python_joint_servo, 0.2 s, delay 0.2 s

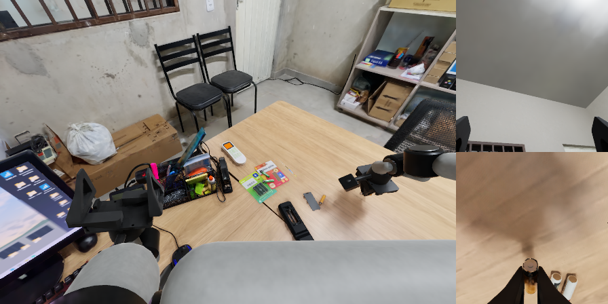R joints -27 81 -50 -109 -23 15 -57, 405 -400 42, 1 -14 -99, 99 12 0, 9. L joints 52 19 22 -141 9 -79 -3, 239 241 372, 26 -18 95, 19 -95 -23, 89. Torso joints 607. Base. Camera 64 61 602, 70 2 -72, 0 -100 -2
right.servo_j([-0.476, 1.408, -0.870, -1.898, -0.394, 0.261, -0.997])
right.gripper.move(0.009)
left.servo_j([0.905, 0.326, 0.390, -2.455, 0.154, -1.387, -0.061])
left.gripper.move(0.089)
torso.move(0.607)
base.move(0.000, 0.000, 0.000)

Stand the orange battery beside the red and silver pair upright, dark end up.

right.servo_j([-0.439, 1.459, -0.762, -1.700, 0.062, -0.009, -0.955])
right.gripper.move(0.000)
